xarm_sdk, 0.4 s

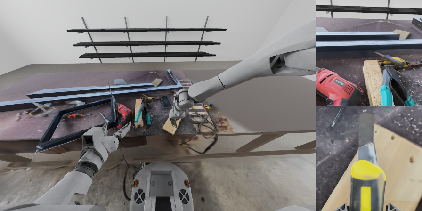R 510 -99 59, 34 1 -94, 1 -100 -1, 37. L 348 253 227, 93 -1 -36, 0 -100 4, 119. Base. Camera 64 27 653, 71 0 -70, 0 -100 0
right.set_servo_cartesian([509.9, -98.6, 58.6, -179.7, -19.8, 0.7])
right.set_gripper_position(261)
left.set_servo_cartesian([347.6, 252.8, 226.9, 174.0, -68.6, 5.7])
left.set_gripper_position(842)
base.move(0.0, 0.0, 0.0)

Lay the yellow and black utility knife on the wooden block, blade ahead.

right.set_servo_cartesian([510.6, -96.6, 45.1, -179.8, -19.8, 0.7])
right.set_gripper_position(467)
left.set_servo_cartesian([347.8, 252.8, 226.6, 174.0, -68.6, 5.7])
base.move(0.0, -0.1, 0.0)
